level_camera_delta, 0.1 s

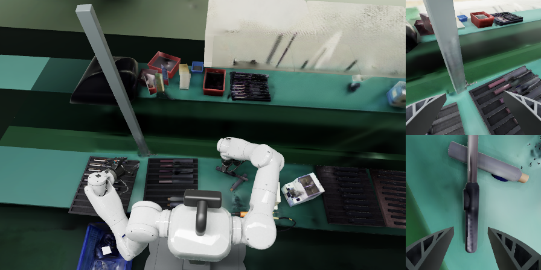R 181 1339 586, 10 99 -5, -42 0 -91, 45. L -370 1188 547, 37 57 74, 90 -1 -44, 90. Camera 1423, 2 85 52, 100 -2 0

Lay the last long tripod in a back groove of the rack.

R502516499501501500501
